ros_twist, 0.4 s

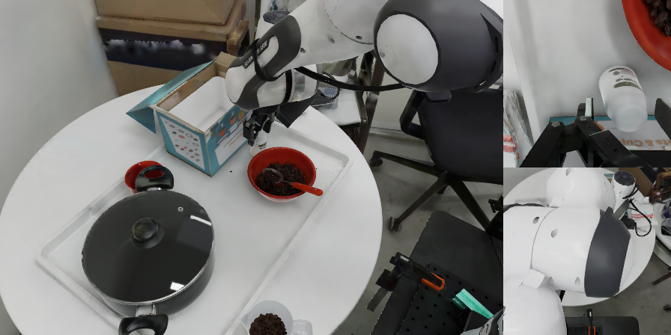R 633 -226 56, 12 0 -99, 1 100 0, 63. Camera 221 381 749, 39 -54 -74, -81 -58 0

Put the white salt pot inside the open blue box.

twist: {linear: {x: 0.000, y: 0.001, z: 0.000}, angular: {x: 0.00, y: 0.00, z: 0.00}}
gripper: {position: 0.019}
